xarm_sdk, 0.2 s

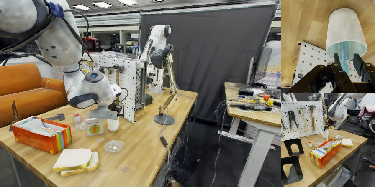R 738 28 105, 58 24 -78, -38 92 0, 29. Camera 161 -475 481, 83 46 -31, 50 -87 4
arm.set_servo_cartesian([738.3, 27.7, 104.8, -179.6, 38.6, -157.1])
arm.set_gripper_position(286)

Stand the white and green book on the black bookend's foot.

arm.set_servo_cartesian([715.2, 26.5, 159.6, -180.4, 38.4, -158.0])
